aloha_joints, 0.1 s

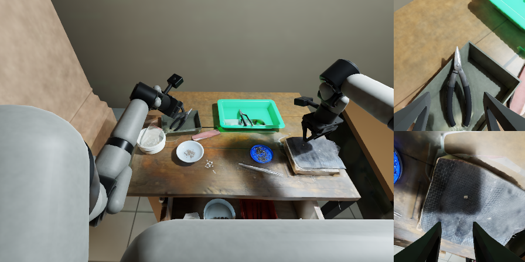R joints -34 46 -28 -94 11 89 -46, 503 -330 102, 0 2 -100, 36 -93 -2, 34. L joints -17 15 -10 -94 -12 50 -46, 660 135 96, 53 -43 -73, -65 -76 -2, 57. Torso joints 702. Base. Camera 62 57 595, 69 0 -72, 0 -100 0
[-0.294, 0.255, -0.169, -1.634, -0.214, 0.875, -0.796, 0.63, -0.597, 0.806, -0.492, -1.648, 0.195, 1.554, -0.803, 0.38, 0.702, 0.000, 0.000, 0.000]

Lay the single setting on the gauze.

[-0.294, 0.255, -0.169, -1.634, -0.214, 0.875, -0.796, 0.64, -0.622, 0.860, -0.500, -1.663, 0.285, 1.555, -0.736, 0.39, 0.702, 0.000, 0.000, -0.001]
